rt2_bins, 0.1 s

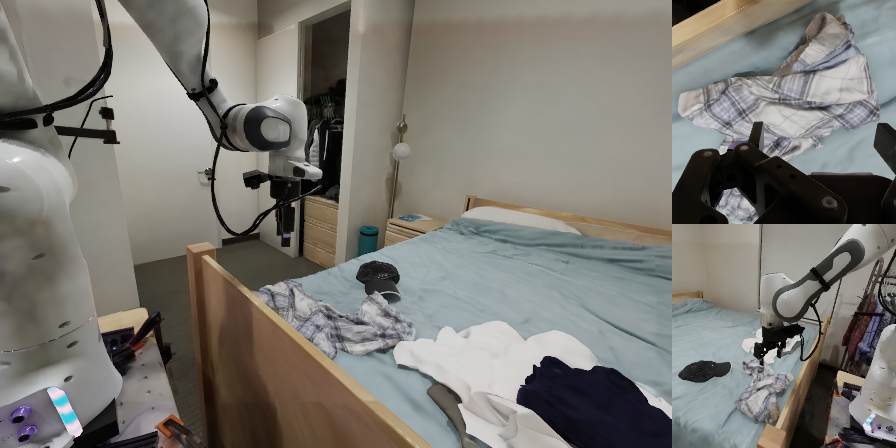R 428 87 356, -4 0 -100, 37 93 -1, 88. Camera 82 -503 594, 64 72 -26, 75 -65 6

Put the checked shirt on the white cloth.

0 130 127 127 128 127 127 0
